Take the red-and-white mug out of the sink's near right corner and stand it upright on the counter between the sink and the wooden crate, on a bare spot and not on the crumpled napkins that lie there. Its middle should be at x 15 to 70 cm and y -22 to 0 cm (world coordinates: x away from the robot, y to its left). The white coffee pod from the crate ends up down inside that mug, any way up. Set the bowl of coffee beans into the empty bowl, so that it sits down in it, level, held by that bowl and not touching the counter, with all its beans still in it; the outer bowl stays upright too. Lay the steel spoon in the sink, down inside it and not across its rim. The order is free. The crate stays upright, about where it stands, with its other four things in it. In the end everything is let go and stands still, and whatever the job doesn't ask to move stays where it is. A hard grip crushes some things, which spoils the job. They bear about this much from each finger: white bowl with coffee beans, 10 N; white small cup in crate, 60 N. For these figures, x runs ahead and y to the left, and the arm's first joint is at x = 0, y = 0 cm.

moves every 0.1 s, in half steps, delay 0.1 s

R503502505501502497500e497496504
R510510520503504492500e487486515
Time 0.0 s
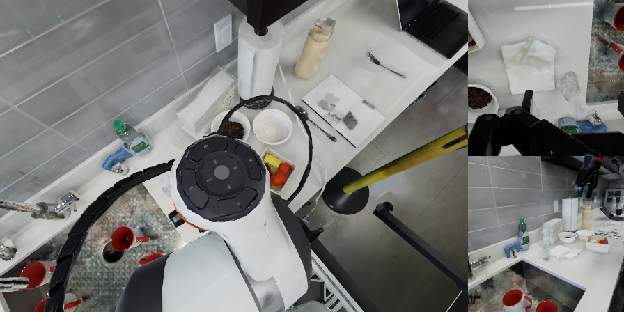C571 R483627265485599508419493442088e551559155

R520520546505508482500e474472535
R530532576509514469500e457454558
R536544607513518458500e437440586
R537552631517518452500e417428613
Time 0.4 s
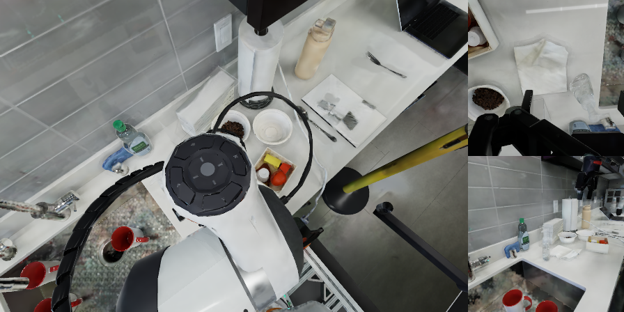C571 R488631272496599513416504445088e547556160

R530560650519516447500e400426637
R521568663521512443500e384430660
R511580670521506443500e374442676
R497596673523498447500e367460689
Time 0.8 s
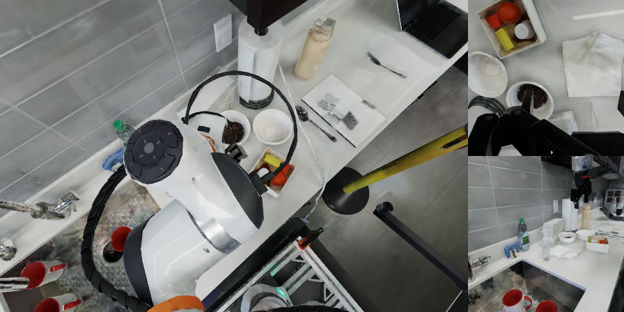C571 R493641291524594523418532452088e536548176

R481612669523492451500e365480694
R470628659521486456500e367500693
R459640642520482464500e373520688
R451650624516478472500e385538675
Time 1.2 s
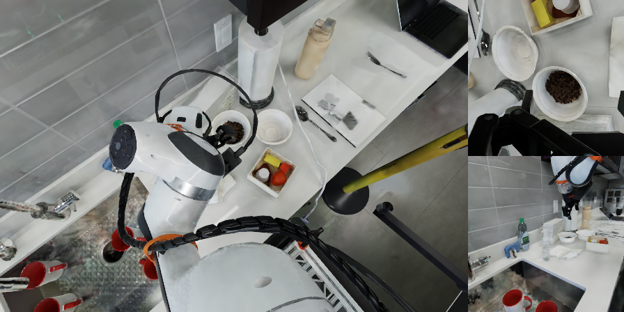C571 R490661313544582538435558451088e518546203

R448652603512476479500e398550660
R449646582508476485500e413556642
R453630565506478490500e428556617
R456604548504482494500e446550590
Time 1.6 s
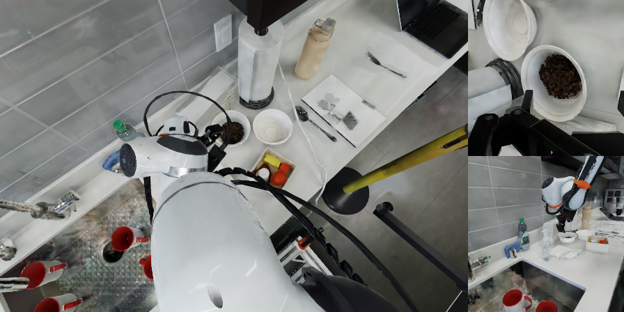C571 R485680322546577545446564446088e507551220

R468570535504488498500e465538561
R476534529504492500500e482522536
R485510525504496503500
R490496520
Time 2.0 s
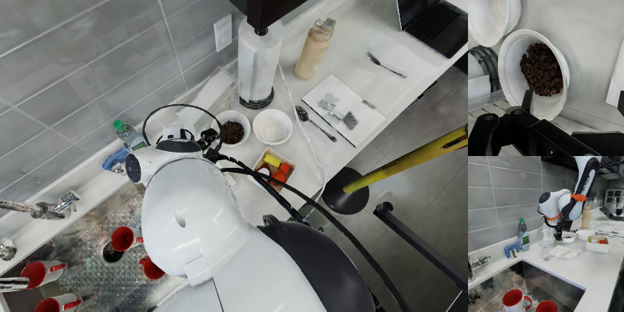C571 R482690324546576547450565443088e501556228

R493492517
R495494513
R495496513
R498498510
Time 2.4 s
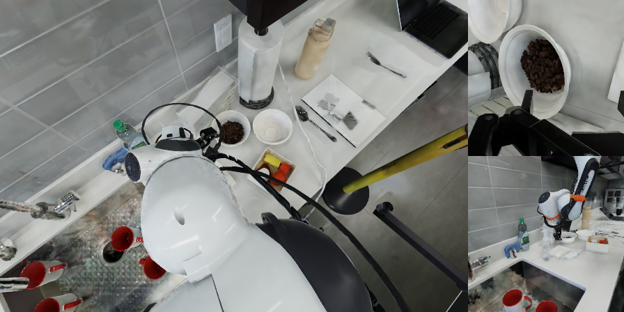C571 R481689325545576548450565443088e501556229

R499498507
hold
hold
hold
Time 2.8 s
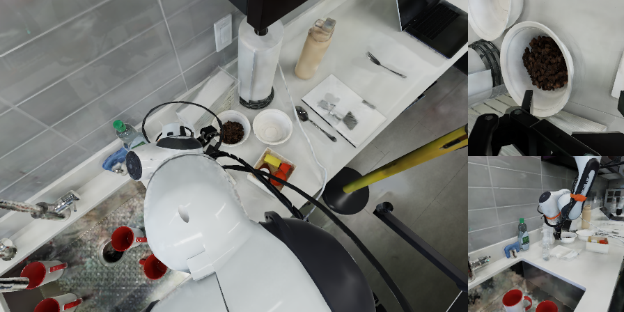C571 R481689326544576548449565444088e502556229

hold
hold
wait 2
R509520514500500500460
R519540526500500500460
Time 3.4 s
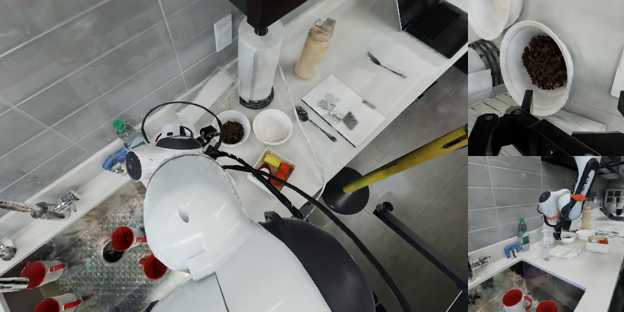C571 R481689326544576548449565444087e501557230

R518540524500500500460
R521546530500502500460
R522544532500500500467
R519538531500500500477
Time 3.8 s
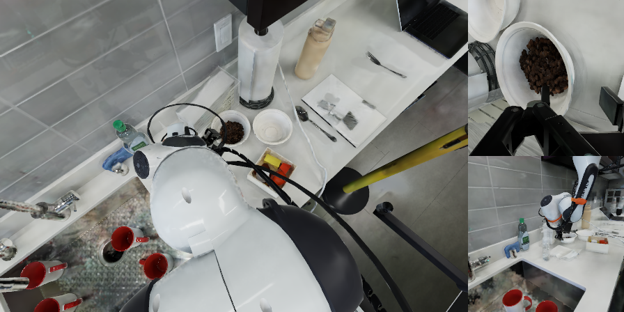C571 R484695329544576548449565444048e501559234

R518534529500500500486
R515528526
R510518520
R509514518
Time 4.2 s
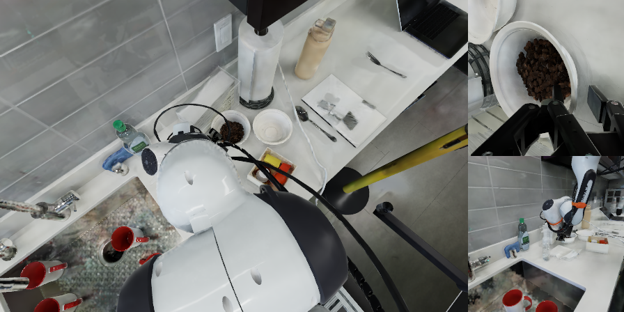C571 R486700332544576548449565444034e500562238

R508512516
R510514515
R512514516
R512516516
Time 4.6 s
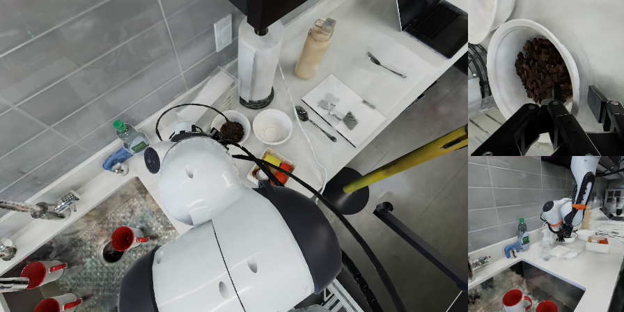C571 R487702334544576548449565444034e499564239

R511512514
R508508512
R504502509
R503500507
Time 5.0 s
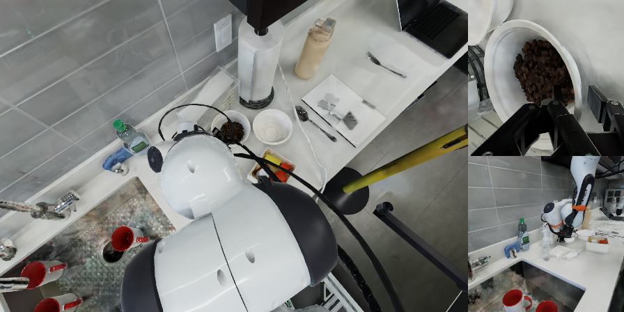C571 R488703335544576548449565444034e499564241

R503498505
R503498505
hold
hold
